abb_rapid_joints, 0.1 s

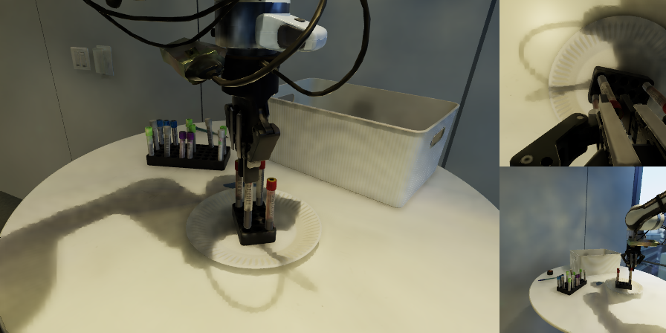R joints -8 -31 -18 -143 -11 114 25, 346 -189 128, 0 -1 -100, 70 71 0, 16. Camera -57 -355 346, 83 34 -44, 39 -92 3
MoveAbsJ [-8.1,-30.7,-17.9,-142.9,-11.0,114.4,24.8], vmax, fine, tool0;
g_MoveTo 15.9;

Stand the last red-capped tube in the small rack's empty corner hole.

MoveAbsJ [-8.1,-30.4,-18.0,-143.4,-11.0,115.0,24.8], vmax, fine, tool0;
g_MoveTo 0.0;
